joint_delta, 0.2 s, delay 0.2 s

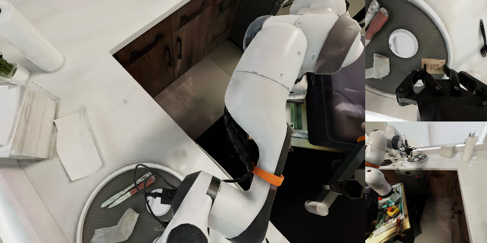R joints 36 48 35 -72 -24 120 -22, 374 679 75, -2 14 -99, -100 -5 2, 57. Camera 405 522 737, 4 -29 -96, -99 -15 0

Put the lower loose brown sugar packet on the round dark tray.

R527550483566485491506461
